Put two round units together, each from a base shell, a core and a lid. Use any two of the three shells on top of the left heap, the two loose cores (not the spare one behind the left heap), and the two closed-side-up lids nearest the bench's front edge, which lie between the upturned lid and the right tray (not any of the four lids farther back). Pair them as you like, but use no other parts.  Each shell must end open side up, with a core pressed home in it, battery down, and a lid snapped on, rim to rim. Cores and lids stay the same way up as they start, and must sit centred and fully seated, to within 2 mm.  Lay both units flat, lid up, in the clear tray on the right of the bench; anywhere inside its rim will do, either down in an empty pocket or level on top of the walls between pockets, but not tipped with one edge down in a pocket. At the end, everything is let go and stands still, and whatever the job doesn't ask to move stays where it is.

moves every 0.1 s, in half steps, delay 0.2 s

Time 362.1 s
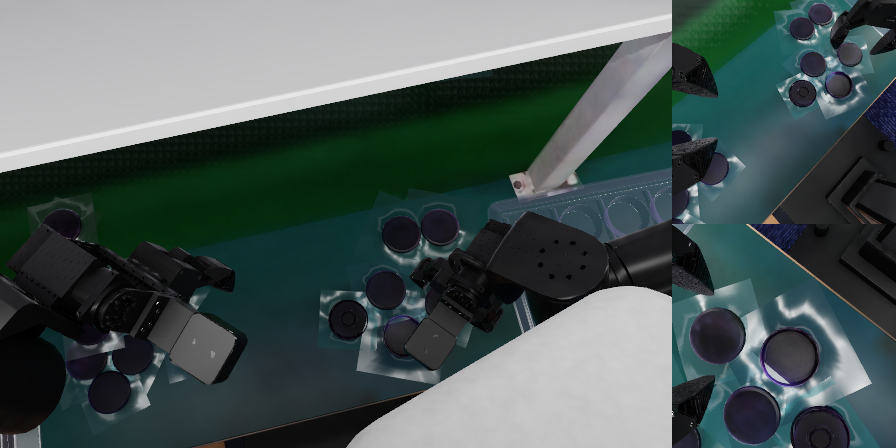C572 R548716285499600500420499560079e621612285 L469669276525597506449518416040e401597204

R501514498
R498506499501498498470
R496502499500498500470
R497500501500500500476
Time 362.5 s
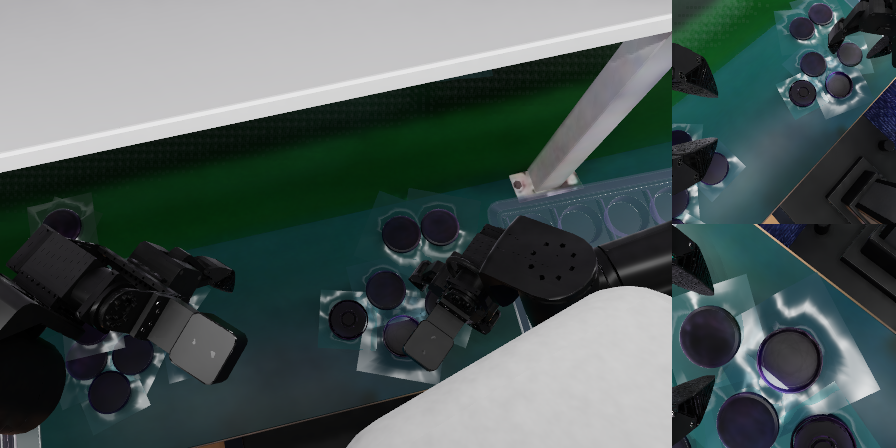C572 R548719285500600500420500560073e620614285 L469669276525597506449518416040e401597204

R499500504500500500487
R501500504500500500487
R501500504502500501487
R501478504
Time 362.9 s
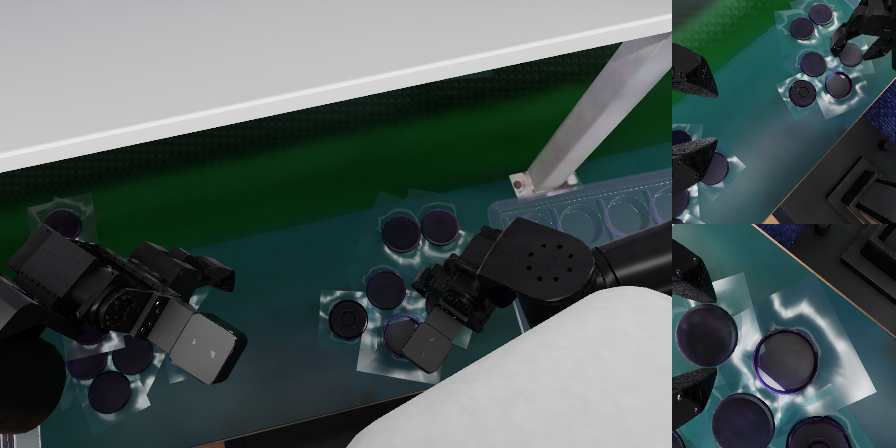C572 R547719285500600499419500559063e620614285 L469669276525597506449518416040e401597204

R499458504
R497446503
R496446505
R496466505
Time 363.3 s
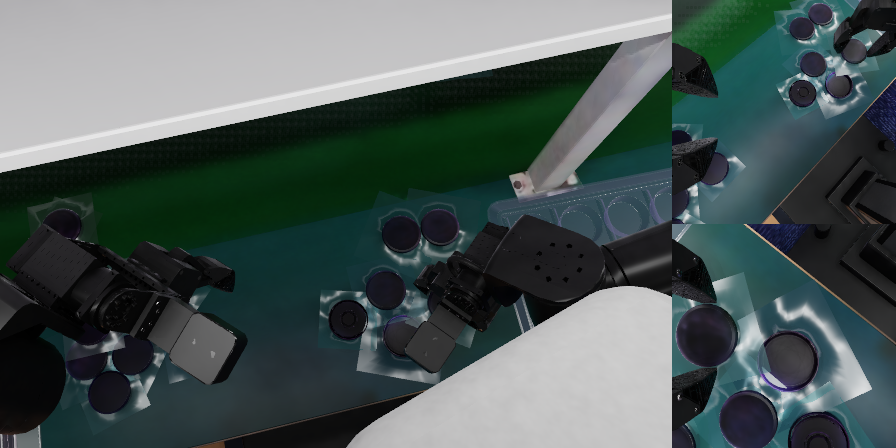C572 R548713284500600500420500559063e621612285 L469669276525597506449518416040e401597204

R497488503
hold
hold
hold
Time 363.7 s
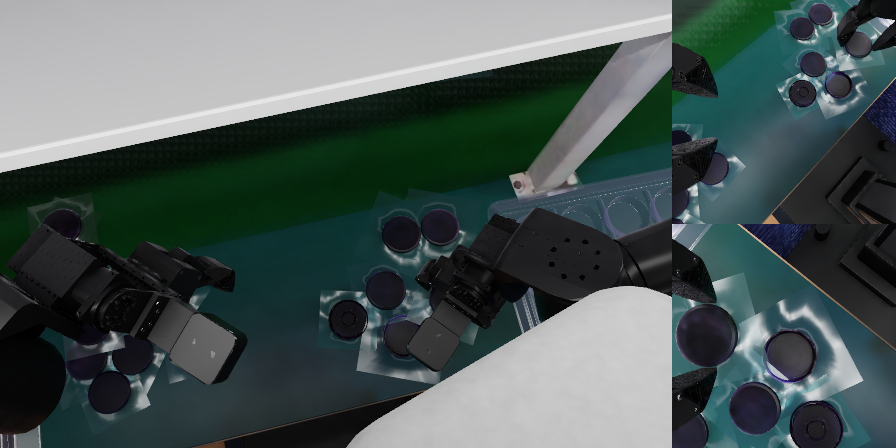C572 R548709285499600500419499559063e620611286 L469669276525597506449518416040e401597204

hold
R484502510e484510503
R447508527503502499490e451536508
R399512540504506499490e414566506
R373512529502510501490e394582496
R381510513497514503490e402576484
R418508499492512504490e434550483
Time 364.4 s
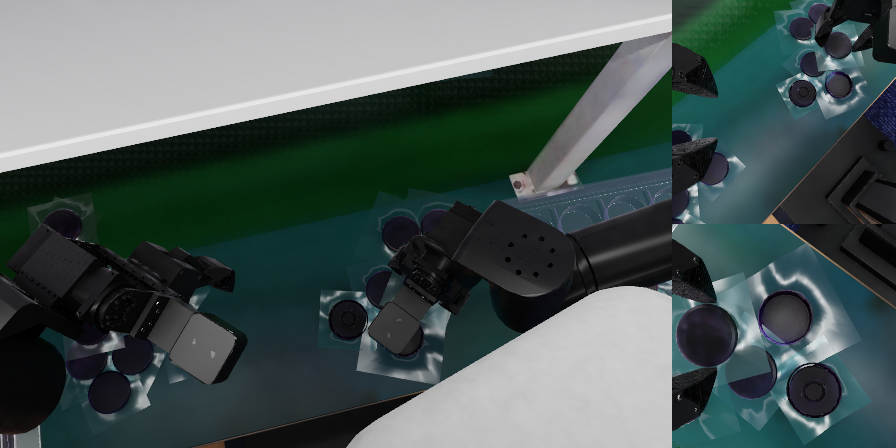C572 R531710292501600503422499562063e610619286 L469669276525597506449518416040e401597204

R465504497496506501490e471522491
R492502498
R497502497
hold
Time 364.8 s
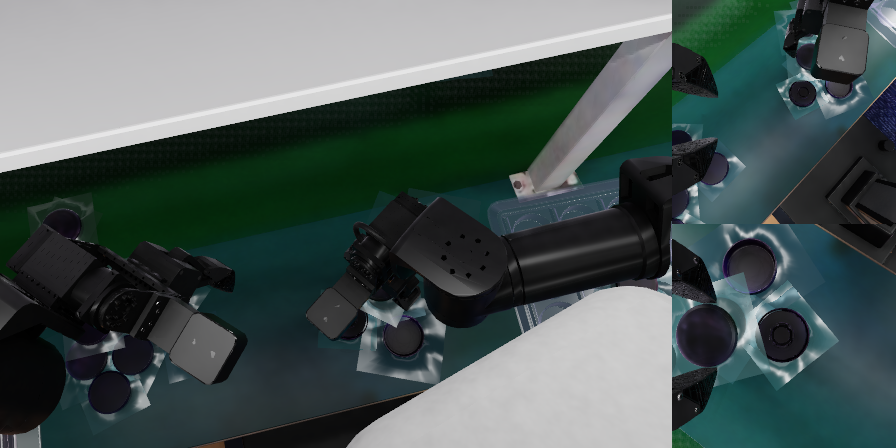C572 R521711292500600500425500566063e599627285 L469669276525597506449518416040e401597204

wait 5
R494500492
R486500483
R474502471
R466502460
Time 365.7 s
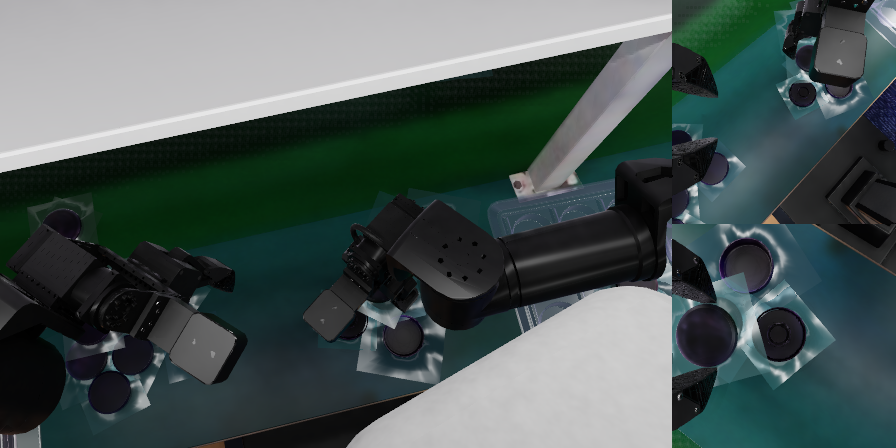C572 R520711291500600500425500567063e597628284 L469669276525597506449518416040e401597204

R465502458
R467504458
R471506466
R476508469
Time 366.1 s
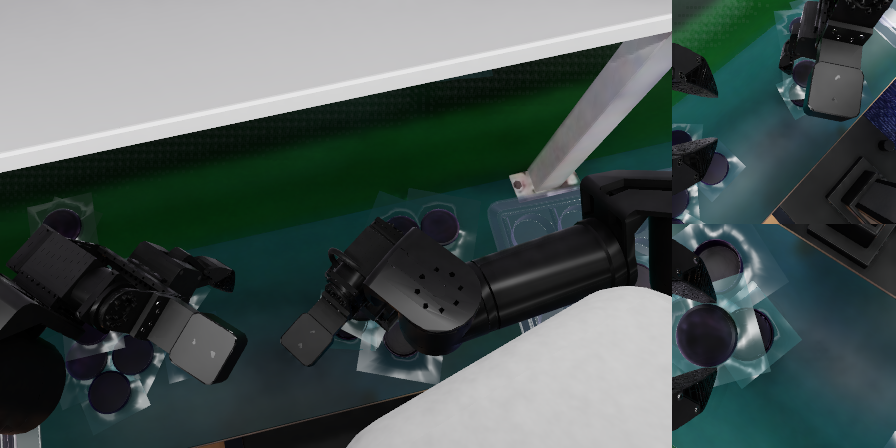C572 R513711283500600500425500567063e591630283 L469669276525597506449518416040e401597204

R487512481
R493516489
R499520497
R499520497
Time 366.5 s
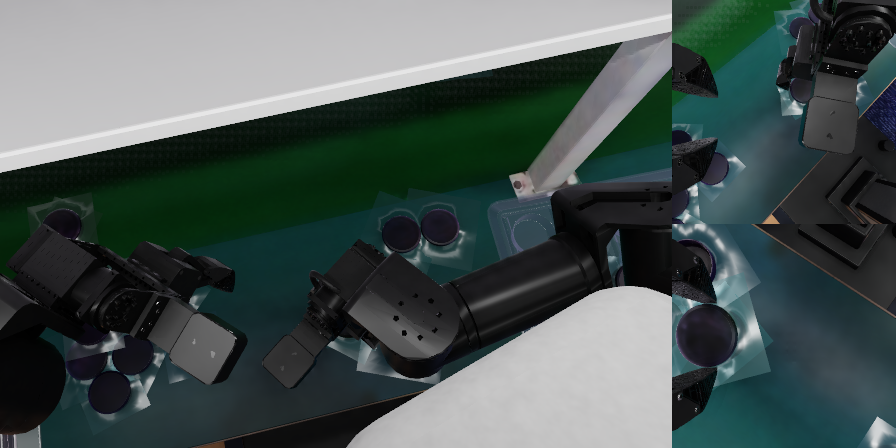C572 R509713279500600500425500566063e586632282 L469669276525597506449518416040e401597204

R501516498
R501512498
R501508498
R501504498
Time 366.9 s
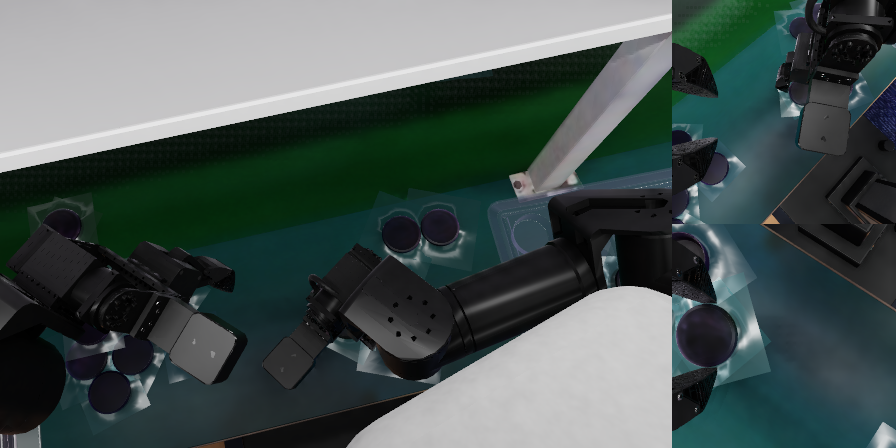C572 R509716279500600500425500566063e586633281 L469669276525597506449518416040e401597204

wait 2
R500492500
R500482500
R517456505
R536438511
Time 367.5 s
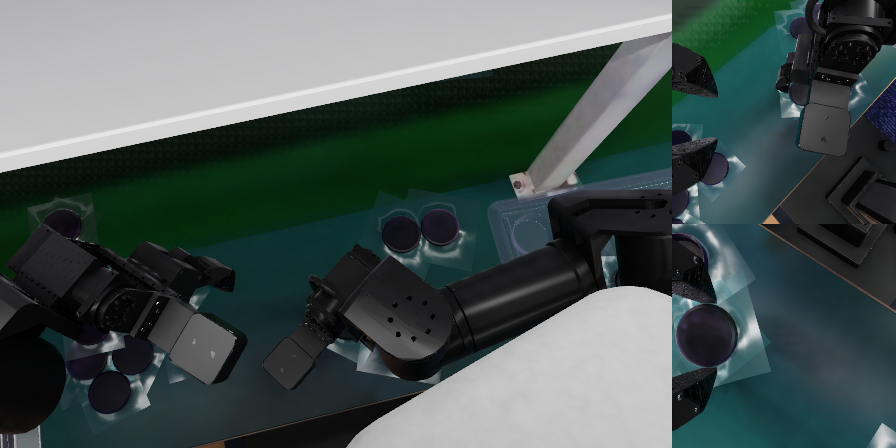C572 R509715278500600500425500566063e588632282 L469669276525597506449518416040e401597204

R562432522
R583434524
R582442526
R569446522
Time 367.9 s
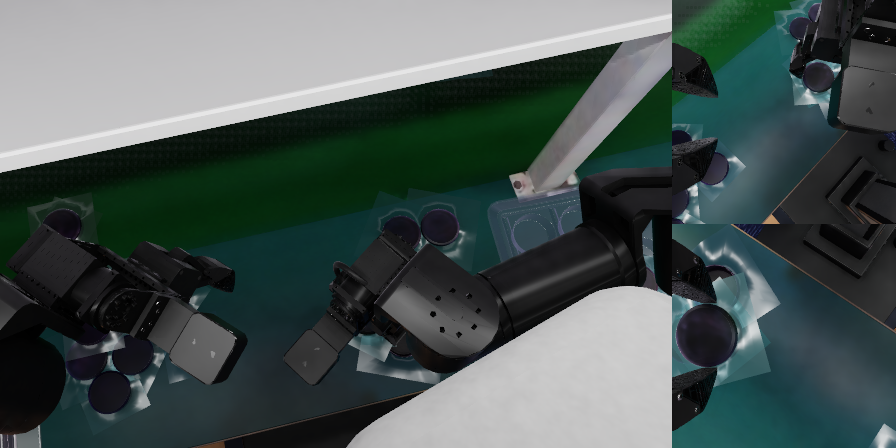C572 R521702281500600499425501566063e596626285 L469669276525597506449518416040e401597204

R536468513e540464513
R510488507e511478512
R501496504
hold
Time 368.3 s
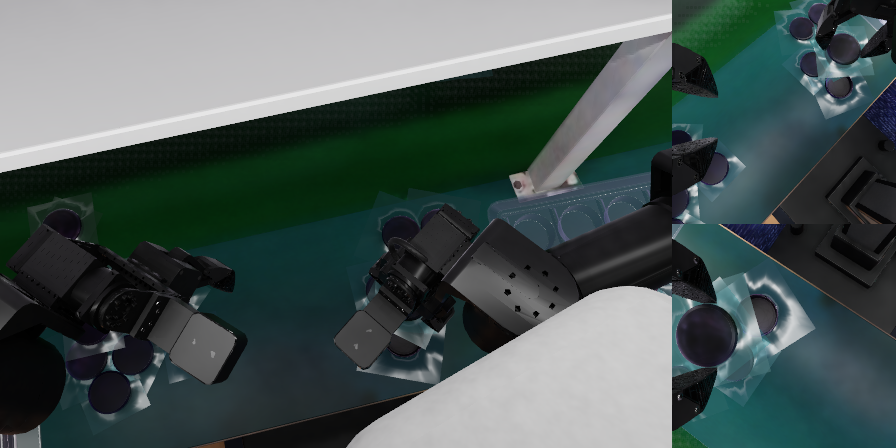C572 R530696283500600500425500566063e607620287 L469669276525597506449518416040e401597204

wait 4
R500500500499502502490e505502497
R497500497496506505490e509510490
R494500494493512508490e515522480
R492498491493518510490e518532468
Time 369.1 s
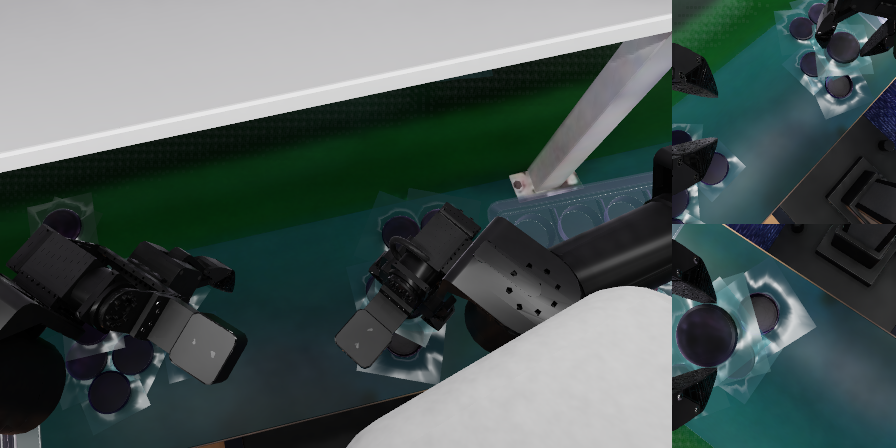C572 R529695283499600499426499568063e608621286 L469669276525597506449518416040e401597204

R494500492492524512490e523540459
R500502494489530515490e531542449
R513504500487534515490e540542439
R529508507488540511490e543542432
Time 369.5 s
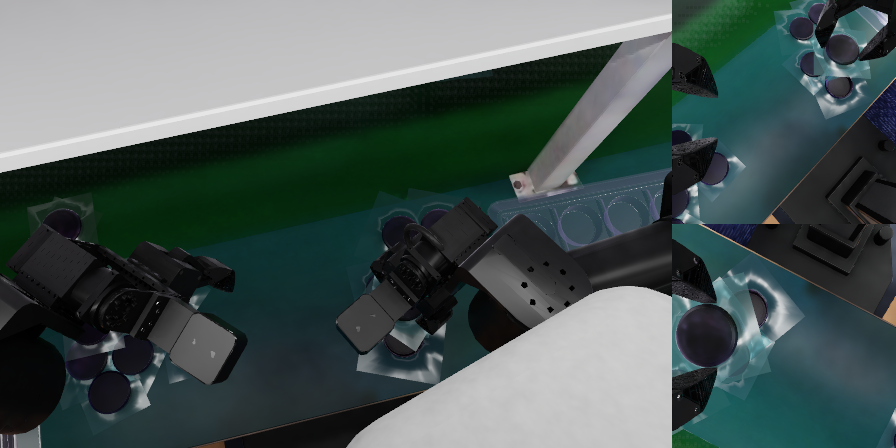C572 R528695282489599495438497579063e613627279 L469669276525597506449518416040e401597204

R547512511489544509490e545538424
R563518512489544507490e551530418
R583522518491546501490e552522416
R601524517493548496490e552514414
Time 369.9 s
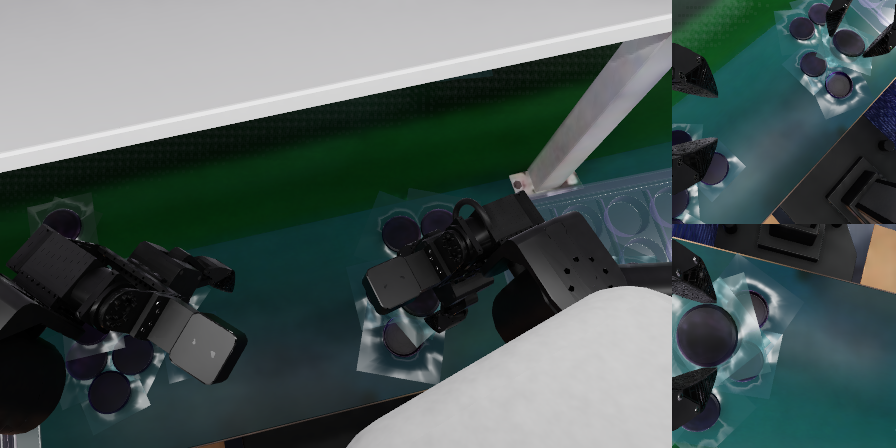C572 R536697285480598492464500593063e622634265 L469669276525597506449518416040e401597204

R618524512494546494490e552504414
R628524507495544490490e554492416
R635522505498540487490e551486424
R635516499500536485490e548478429
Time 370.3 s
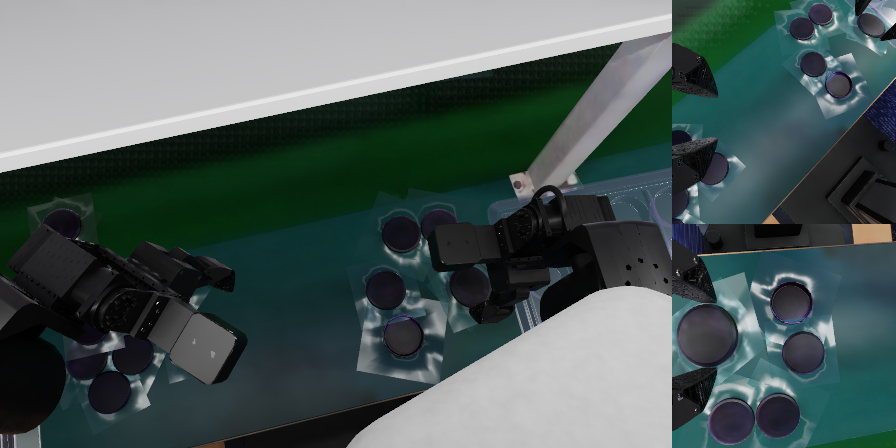C572 R559701289482598495497504600063e632635248 L469669276525597506449518416040e401597204

R631508495501532484490e543474438
R619502494501526484490e535474448
R605500493501522484490e530476459
R586498494500516485490e523478467
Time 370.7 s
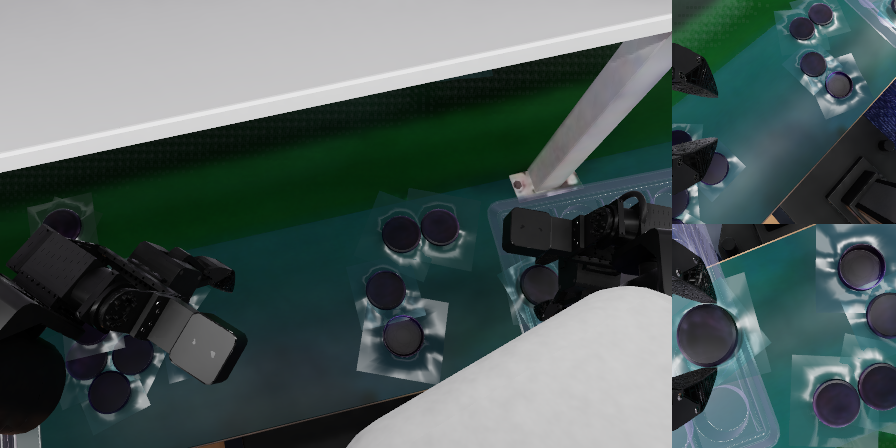C572 R585703289492600499519502598063e640631236 L469669276525597506449518416040e401597204

R563496493501512490490e518482476
R539498496502508494490e511486485
R518500497e506494494
R504500499
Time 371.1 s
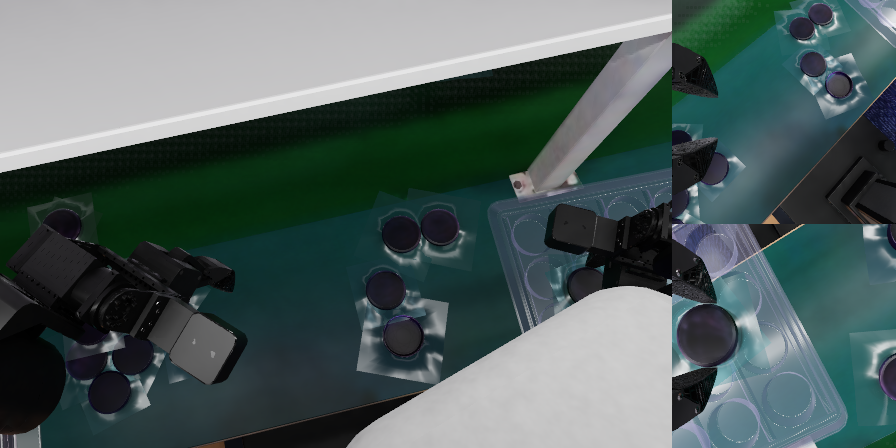C572 R598703288500600501529500596063e644627231 L469669276525597506449518416040e401597204

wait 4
R502504501
R502510501
R500522500
R498532499
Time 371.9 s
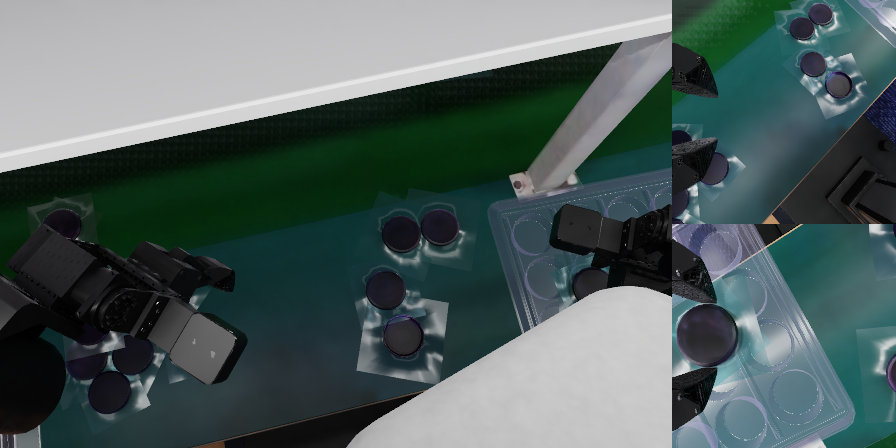C572 R599703289500600501529499596063e644627230 L469669276525597506449518416040e401597204

R499528497
R499522496
R499516497
R499512497
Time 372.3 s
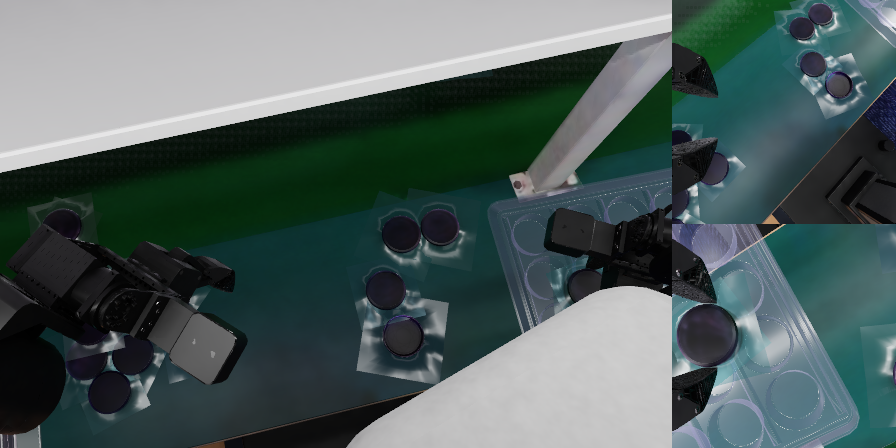C572 R599708289500600501529499596063e643629229 L469669276525597506449518416040e401597204

R499506497
hold
R499502497500498500517
R499502497498498499517
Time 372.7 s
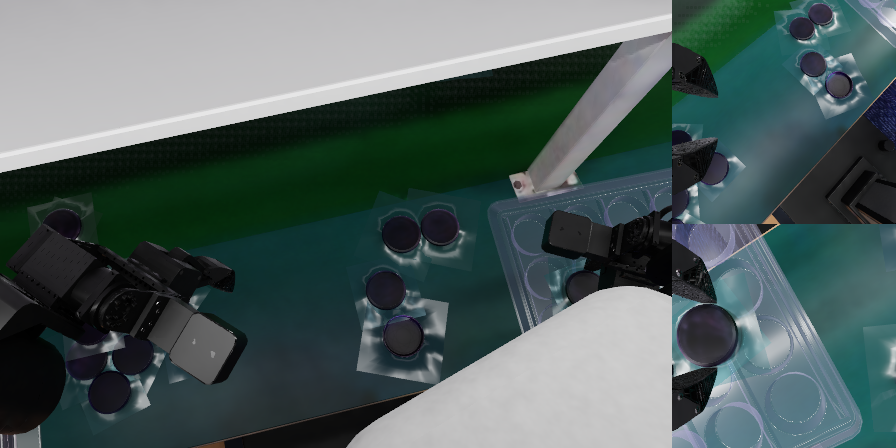C572 R599709289500600501529499596063e642630228 L469669276525597506449518416040e401597204

R499500497498500499514
R501498503500500500506e495504494
R500490500e499500496
R499482496
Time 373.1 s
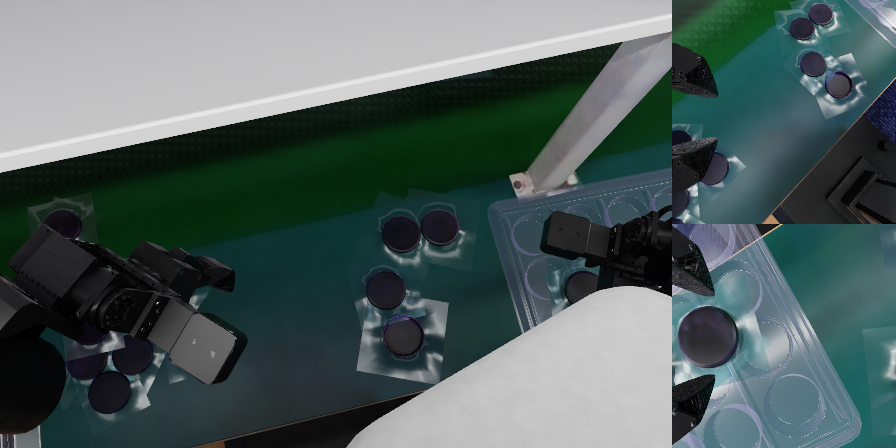C572 R598709289500600501528499596078e642629229 L469669276525597506449518416040e401597204

R500444500
R499414502
R499440508
R498482506
